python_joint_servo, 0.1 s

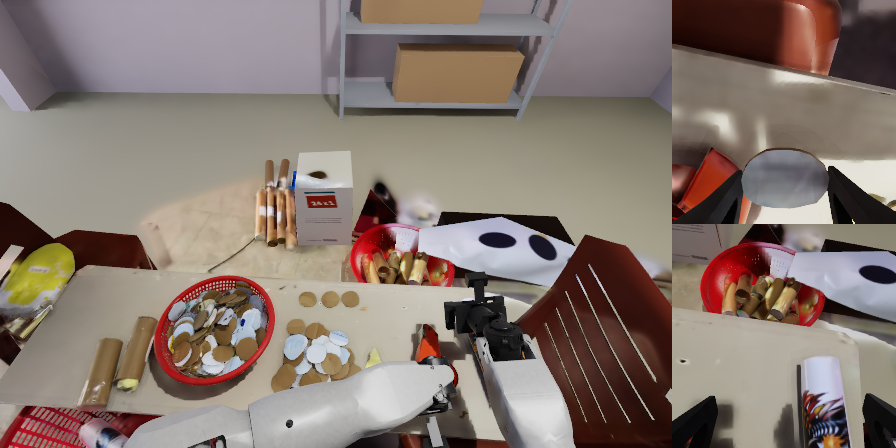R joints 7 -8 1 98 1 -41 1, 587 -271 140, 77 -5 -63, 4 -99 13, 89. L joints 32 15 -79 -87 -63 -10 77, 381 -126 55, 9 -3 -100, -14 99 -4, 51. Torso joints -485. Base. Camera 158 60 880, 69 0 -73, 0 -100 1
right.servo_j([0.118, -0.136, 0.011, 1.713, 0.013, -0.711, 0.020])
right.gripper.move(0.089)
left.servo_j([0.550, 0.267, -1.381, -1.523, -1.099, -0.171, 1.350])
left.gripper.move(0.051)
torso.move(-0.485)
base.move(0.000, 0.000, 0.000)

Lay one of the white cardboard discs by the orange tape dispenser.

left.servo_j([0.554, 0.217, -1.396, -1.470, -1.100, -0.195, 1.333])
left.gripper.move(0.045)
